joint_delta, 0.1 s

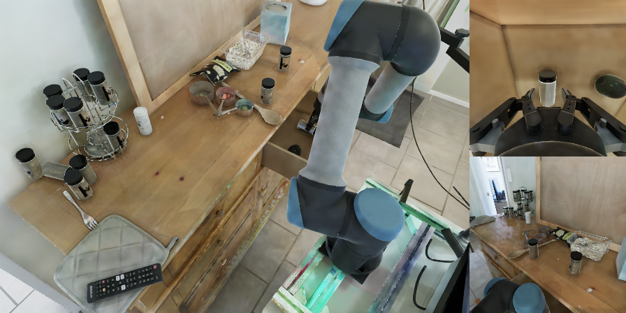R joints -245 -48 113 -159 -79 106, 407 -435 88, 20 2 -98, -16 99 -2, 60. Camera 3 480 1054, 42 -46 -78, -73 -68 0

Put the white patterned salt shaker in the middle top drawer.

R499496502501501500499
